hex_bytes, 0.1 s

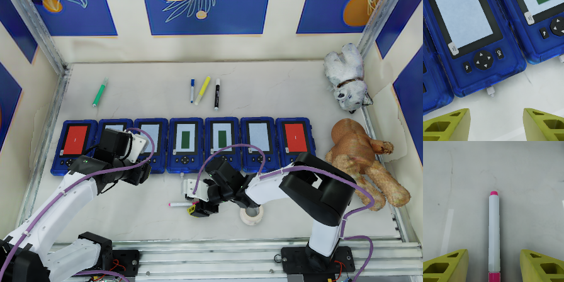R -71 953 330, -76 64 -3, -4 0 100, 41. L -225 857 407, 19 87 45, 92 0 -38, 41. Camera 970, -1 87 50, 100 1 0

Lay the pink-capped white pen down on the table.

7FC80080B7F48037FBFFF8008008008008008008D3
